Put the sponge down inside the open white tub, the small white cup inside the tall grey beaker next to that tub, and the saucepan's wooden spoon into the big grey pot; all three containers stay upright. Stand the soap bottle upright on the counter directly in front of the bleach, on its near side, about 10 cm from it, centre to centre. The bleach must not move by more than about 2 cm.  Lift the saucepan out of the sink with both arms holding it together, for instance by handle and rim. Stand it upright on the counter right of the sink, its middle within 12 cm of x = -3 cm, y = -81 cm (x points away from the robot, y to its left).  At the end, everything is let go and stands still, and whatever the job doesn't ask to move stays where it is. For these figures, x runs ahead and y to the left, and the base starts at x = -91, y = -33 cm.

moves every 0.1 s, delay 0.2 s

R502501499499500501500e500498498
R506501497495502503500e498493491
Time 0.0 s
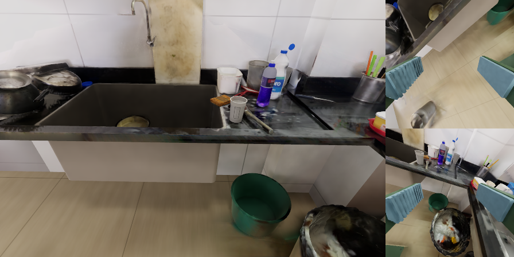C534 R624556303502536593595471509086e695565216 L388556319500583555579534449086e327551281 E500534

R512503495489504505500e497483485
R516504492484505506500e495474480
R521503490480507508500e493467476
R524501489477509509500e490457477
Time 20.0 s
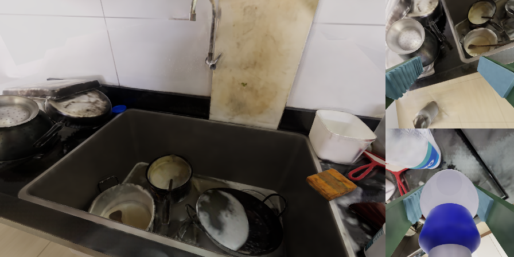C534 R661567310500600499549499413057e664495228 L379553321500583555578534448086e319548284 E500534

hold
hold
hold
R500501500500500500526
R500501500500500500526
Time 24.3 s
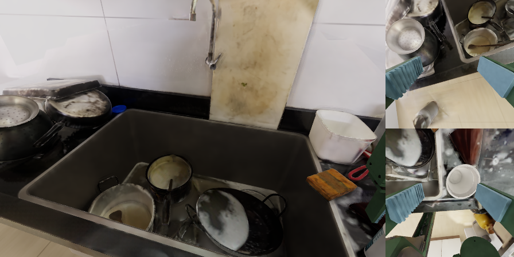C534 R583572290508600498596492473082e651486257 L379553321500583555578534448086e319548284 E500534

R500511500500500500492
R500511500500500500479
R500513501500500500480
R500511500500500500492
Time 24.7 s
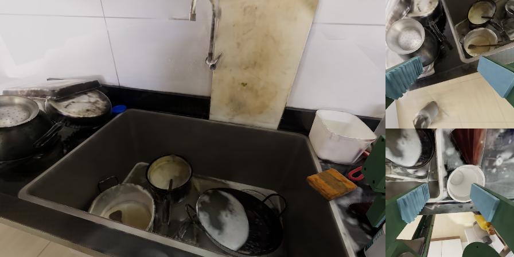C534 R583575291508600498596492473059e651487259 L379553321500583555578534448086e319548284 E500534

R500511500500500500479
R500513501500500500479
R501511500500500500491
R501505500
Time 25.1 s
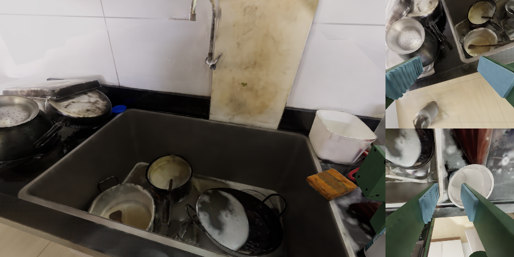C534 R583580291507600498596493473032e651488260 L379553321500583555578534448086e319548284 E500534

hold
R500500500500500500472
R500500500500500500473
R500501500500500500488
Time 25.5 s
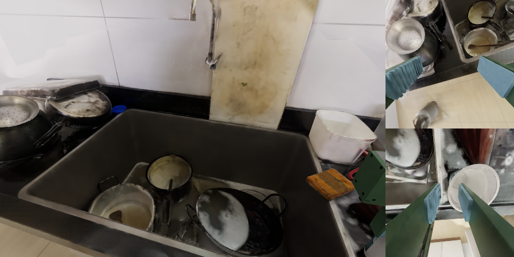C534 R583582291507600498596492473013e651488261 L379553321500583555578534448086e319548284 E500534

hold
hold
hold
R500488500
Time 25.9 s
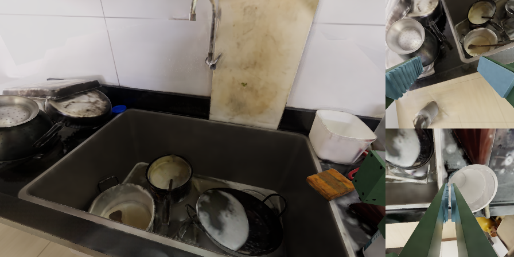C534 R583582291507600498596492473004e651488261 L379553321500583555578534448086e319548284 E500534

R500475501
R505462506
R510454510
R517454517
R523457522
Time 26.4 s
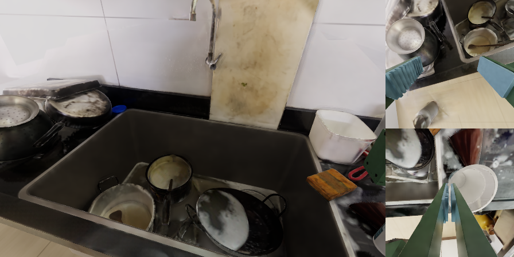C534 R586568294508600498596492473004e652488257 L379553321500583555578534448086e319548284 E500534

R526460524
R526462525
R521469521
R517476517
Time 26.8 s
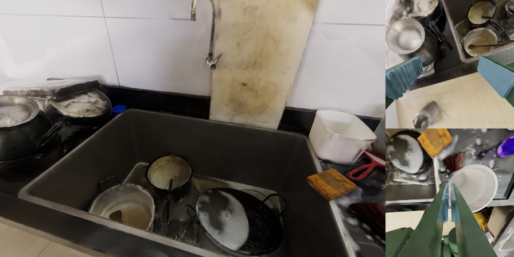C534 R594552302508600498596492473004e654489255 L379553321500583555578534448086e319548284 E500534

R509488509
R502497502
hold
hold
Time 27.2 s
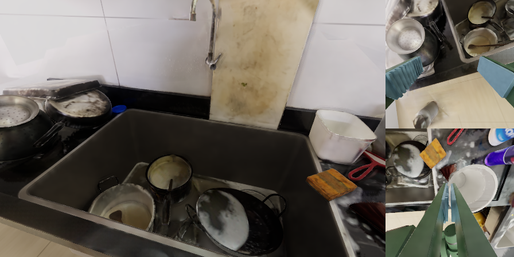C534 R600544308507600499596493472004e655489255 L379553321500583555578534448086e319548284 E500534

R502499506e500501502
R507496522503499502498e500502506
R515491542506498503498e502505510
R525488558508498503498e502507515
R537488567509498502498e502509518
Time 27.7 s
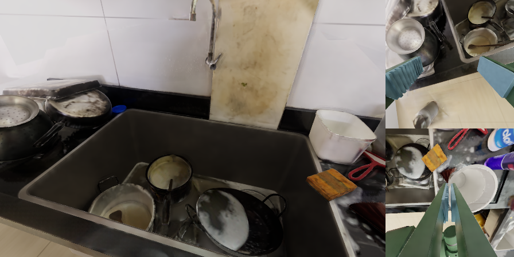C534 R602542314506600501596495474004e655489257 L379553321500583555578534448086e319548284 E500534

R550490571509499501498e503511519
R561493568509501499498e503512520
R568497560507502497498e503512519
R569500549505502495498e502512518
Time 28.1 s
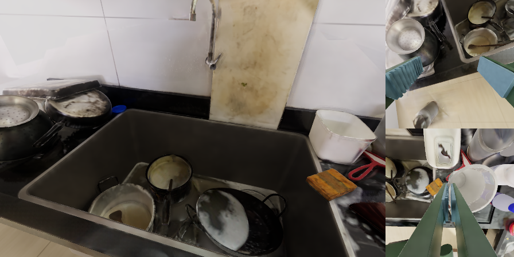C534 R620537342504599515597500477004e655493264 L379553321500583555578534448086e319548284 E500534

R563503536504502495498e502511515
R551504524502502496498e502508510
R531503513501501497498e501505507
R512502504e500502503
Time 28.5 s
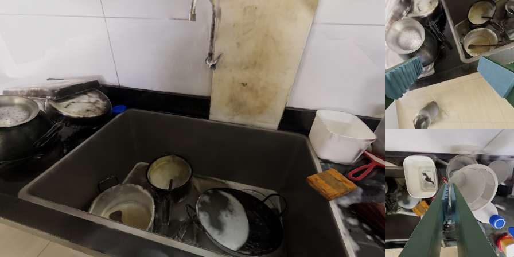C534 R647536361510597522597496475004e656497271 L379553321500583555578534448086e319548284 E500534

hold
hold
hold
hold
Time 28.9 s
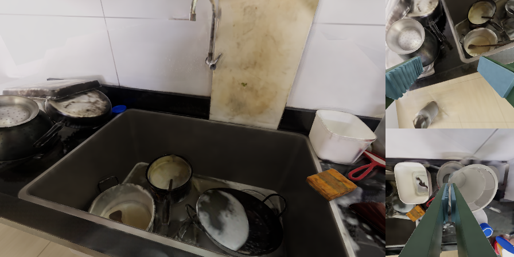C534 R653537363512597522596494473004e657501274 L379553321500583555578534448086e319548284 E500534

R500526507496500501498e501508511
R501584519488500503498e505528532
R501629520482500505497e508545543
R502612508485501504497e507541534
R501553500493501502497e504520514
R500511500
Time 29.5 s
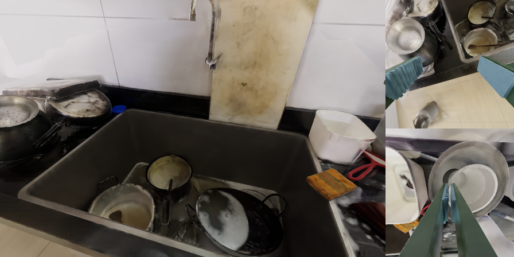C534 R653572370508599506597494475004e658509283 L379553321500583555578534448086e318548284 E500534

hold
hold
hold
R500500500500500500514
R500500500500500500511
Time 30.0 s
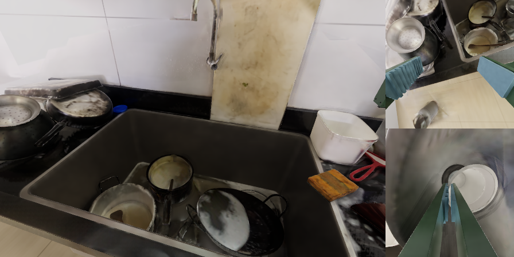C534 R654580369507600502596494474004e659513286 L379553321500583555578534448086e319548284 E500534

hold
hold
hold
hold
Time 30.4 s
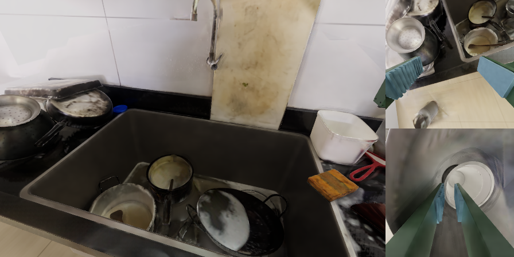C534 R654580369507600502596494474015e659513286 L379553321500583555578534448086e319548284 E500534

R500489500
R500477500
R499463500
R499454500
R487458490500505499518
R476466479500511499518
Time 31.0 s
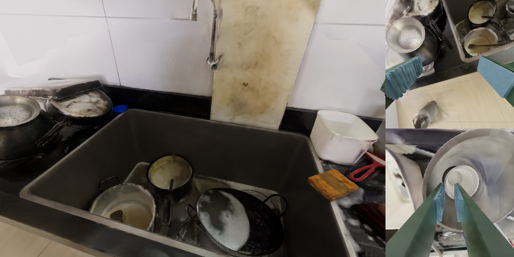C534 R654569369507600502596494474015e656509286 L379553321500583555578534448086e319548284 E500534

R471470473500513500527
R470471472501514500520
R470473472501513500528
R470473471500513500520
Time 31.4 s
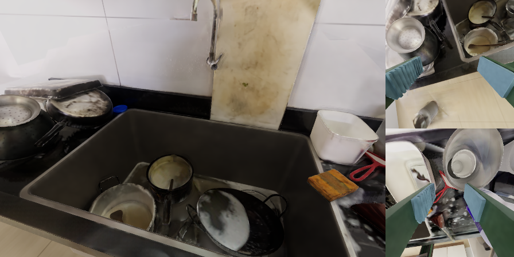C534 R644554361507600501591494458050e654502282 L379553321500583555578534448086e319548284 E500534

R475478476500511500520
R480482481500509500512
R489490490500505500500
R497497497
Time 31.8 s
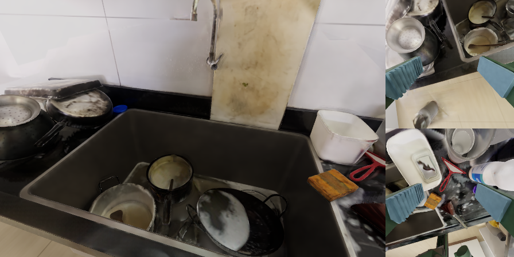C534 R632544350507600500582494442084e652496276 L379553321500583555578534448086e319548284 E500534

hold
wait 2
R496503502e499499500
R486510505502501499500e495495500
R473520506503503499500e490490499
